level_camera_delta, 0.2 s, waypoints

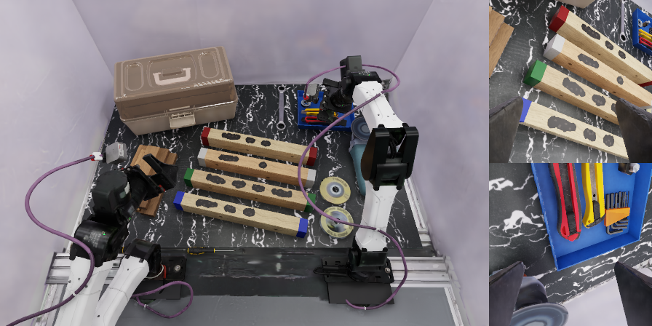R 305 816 690, -19 89 41, 19 -38 91, 90. L -235 694 379, 15 36 92, 85 -52 6, 91. Camera 947, -1 86 51, 100 2 0

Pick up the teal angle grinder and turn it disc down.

R517494478504527516501 L500500500500500500501
